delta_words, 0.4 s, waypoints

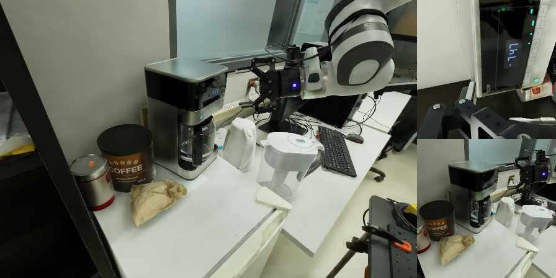R 96 190 550, -94 27 22, 24 96 -15, 88. Camera 523, 4 55 83, 100 -8 0

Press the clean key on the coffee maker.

R left 50 down 1 away 35 tipaway 1 tipleft 2
